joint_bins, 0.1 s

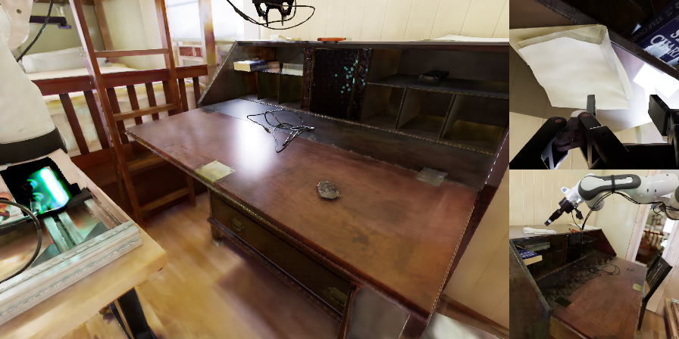R joints -28 37 37 -77 1 144 -37, 851 43 311, 55 34 -76, -54 84 -2, 55. Camera -38 -641 274, 65 59 -48, 66 -75 -2

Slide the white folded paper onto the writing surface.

128 131 129 132 128 126 124 158
